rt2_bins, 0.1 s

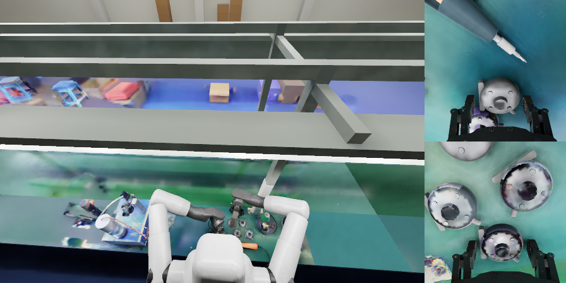R 385 -127 15, 1 -1 -100, 25 97 -1, 65. L 255 16 20, 0 0 -100, -59 81 0, 62. Camera -44 9 1203, 69 4 -72, 5 -100 -1

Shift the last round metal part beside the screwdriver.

0 128 128 128 128 128 128 25 128 128 128 128 128 128 35
